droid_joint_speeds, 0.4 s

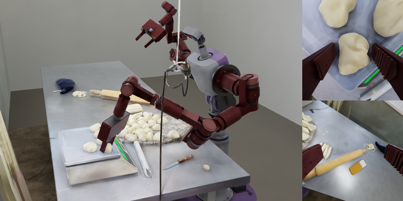R joints 138 19 -38 -117 119 102 15, 261 -469 414, 77 3 -63, 32 -88 35, 92. L joints -16 67 -40 -59 -70 96 16, 705 364 129, 26 -27 -93, -71 -71 0, 52. Camera 978 1677 827, -32 -88 -34, -94 34 0

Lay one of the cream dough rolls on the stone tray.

[0.00, 0.00, 0.00, 0.00, 0.00, 0.00, 0.00, 0.00, -0.07, 0.01, 0.00, 0.04, -0.02, 0.04, 0.01, 0.43]
